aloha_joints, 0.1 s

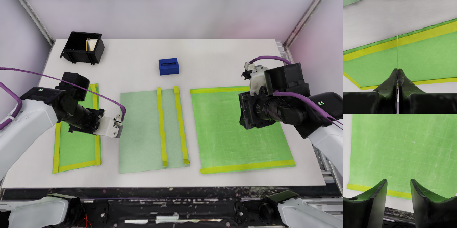R joints 15 69 63 -53 0 0, 260 -232 170, 50 14 -86, 27 -96 0, 35. L joints -10 81 59 -57 5 93, 273 278 93, 14 -13 -98, -96 21 -17, 0. Camera 3 8 709, 45 -1 -89, -1 -100 1
[-0.170, 1.418, 1.023, -1.003, 0.090, 1.618, 0.01, 0.256, 1.199, 1.099, -0.926, -0.001, 0.000, 0.43]

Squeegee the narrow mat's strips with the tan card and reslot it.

[-0.145, 1.478, 1.048, -0.949, 0.071, 1.638, 0.00, 0.256, 1.199, 1.099, -0.926, -0.001, 0.000, 0.44]
